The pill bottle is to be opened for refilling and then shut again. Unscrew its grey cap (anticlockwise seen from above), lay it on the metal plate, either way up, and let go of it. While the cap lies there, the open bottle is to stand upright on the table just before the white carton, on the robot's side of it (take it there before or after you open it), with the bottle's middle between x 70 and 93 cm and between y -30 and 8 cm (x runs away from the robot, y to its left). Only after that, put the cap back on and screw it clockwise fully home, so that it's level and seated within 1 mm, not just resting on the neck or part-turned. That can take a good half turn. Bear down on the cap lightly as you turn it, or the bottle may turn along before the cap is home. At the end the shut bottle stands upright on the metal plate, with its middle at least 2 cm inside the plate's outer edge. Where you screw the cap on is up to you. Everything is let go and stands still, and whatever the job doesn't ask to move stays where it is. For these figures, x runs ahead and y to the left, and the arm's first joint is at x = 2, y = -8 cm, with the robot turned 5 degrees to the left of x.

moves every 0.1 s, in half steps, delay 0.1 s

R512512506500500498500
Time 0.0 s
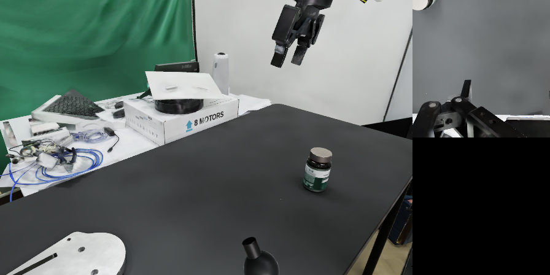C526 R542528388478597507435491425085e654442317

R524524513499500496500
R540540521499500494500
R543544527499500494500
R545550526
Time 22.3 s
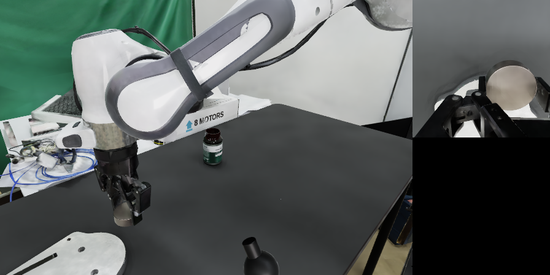C526 R461596358500600501580500440054e574489350

R536476559
R536476555500502500490
R535476553500504500490
R535474553
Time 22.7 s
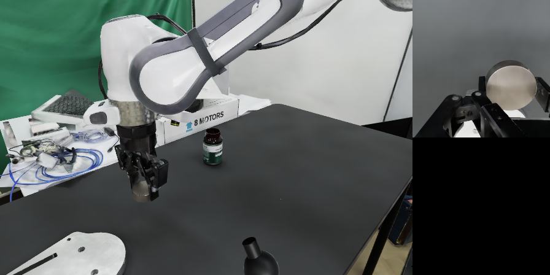C526 R468592371500600500579500438054e580483355

R536474557500502500490
R536476557
R536476555500502500490
R536478557498504500490
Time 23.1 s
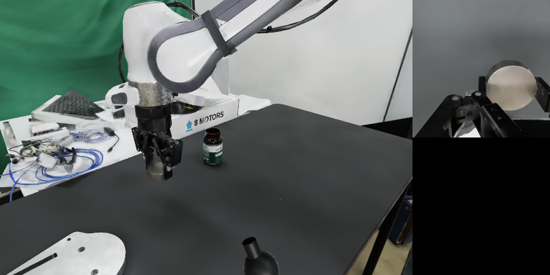C526 R475587383500600500577500437054e585478358

R536478559
R536482557500502500490
R537484555
R538486557500502498490
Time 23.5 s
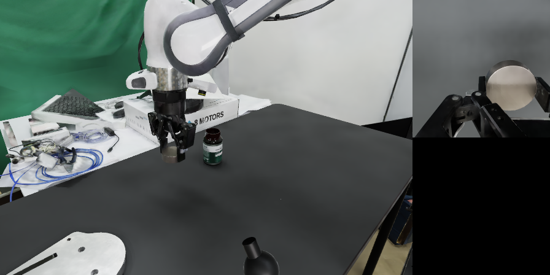C526 R482583396500600500575500434054e589475362

R537488561500504498490
R537490561
R536492557500502500490
R538492557
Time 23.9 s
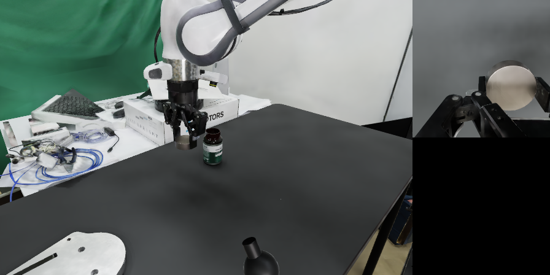C526 R489581409500600500574500432054e593473365

R538496559500502500490
R536498559500504500490
R535498560
R535498560498502500490
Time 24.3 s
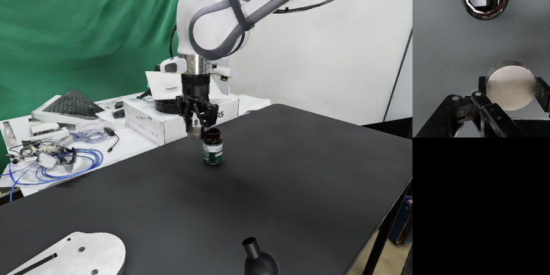C526 R496580422500600500572500430054e596473369

R533500560
R520502534
R517502529500502500490
R517502527
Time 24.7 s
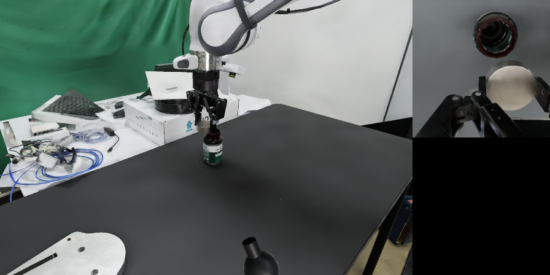C526 R502581432500600500571500429054e598474373

R524502540
R514502523
R509502512
R507502513
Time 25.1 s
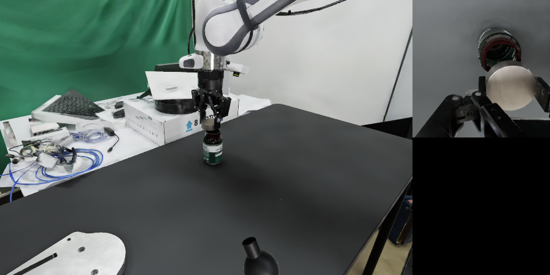C526 R505581438500600500570500429054e599475375

R513504520
R510506516
R508504508
R506504509
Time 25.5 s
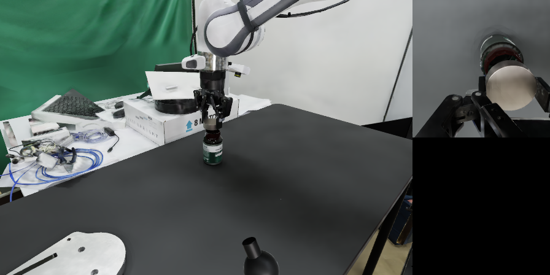C526 R506582441500600500570500429054e599476376

R506508509
R504512509
R503508505
R503502503
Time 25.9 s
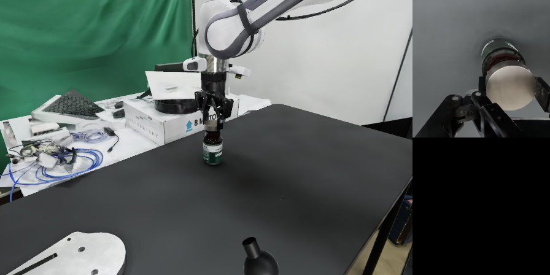C526 R507584442500600500570500429054e599477376

hold
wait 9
R501506498500502498490
R503514495
R501520498
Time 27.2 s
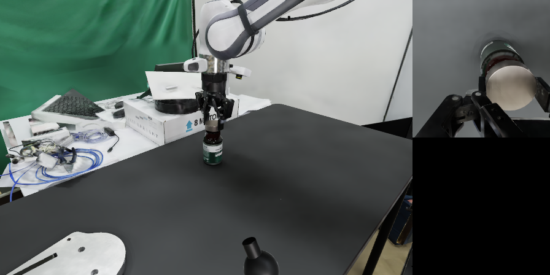C526 R508585442500600499570499429054e599477377

R498522500
R497514503
R499514502
R499512502
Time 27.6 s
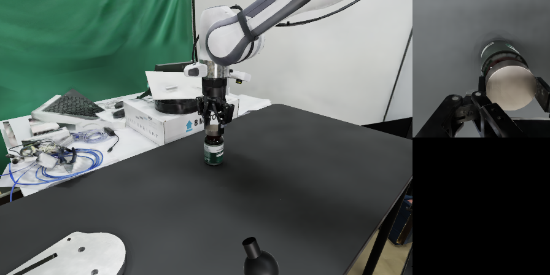C526 R508588442501600499570499429054e599478377

R499516502
R497516503
R497516503
R497512503
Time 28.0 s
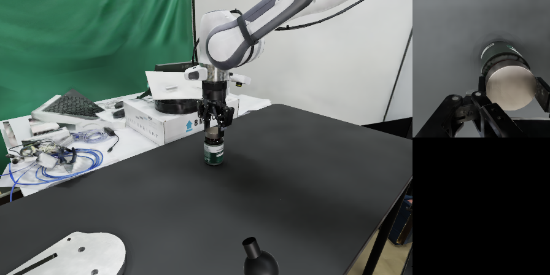C526 R508591442501600499570499429054e598479378

R499508502502544500490
R499508502502586500490
R498508500501602498490
R500508498500608500490
